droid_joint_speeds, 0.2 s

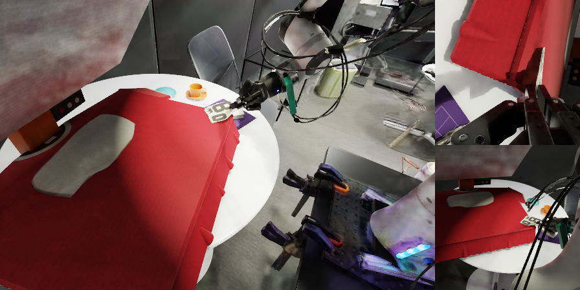R joints -32 25 -3 -127 82 117 -59, 540 -144 123, 57 66 -48, 31 37 88, 6. Camera 327 446 526, 29 -67 -69, -87 -48 10

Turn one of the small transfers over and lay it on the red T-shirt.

[0.00, -0.23, -0.01, -0.06, -0.07, -0.04, 0.15, 1.00]
